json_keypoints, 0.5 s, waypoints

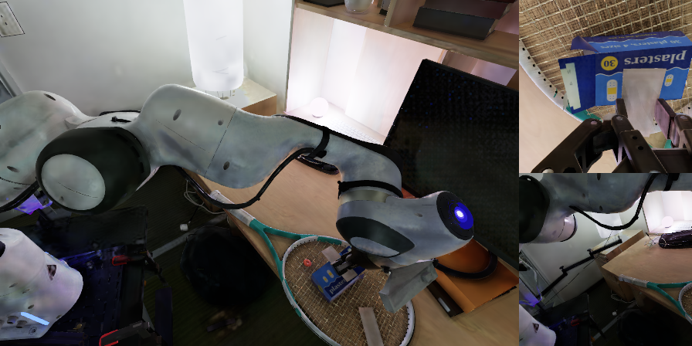R 712 -128 102, -11 32 -94, -96 -27 2, 34. Camera 432 -379 715, 19 70 -69, 97 -26 0
{"arm": {"points": [725.8, -166.5, 215.5, 738.5, -121.1, 101.8, 686.4, -135.6, 103.1]}}

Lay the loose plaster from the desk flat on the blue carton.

{"arm": {"points": [742.8, -174.1, 191.4, 738.6, -131.9, 78.7, 719.4, -138.4, 78.8]}}
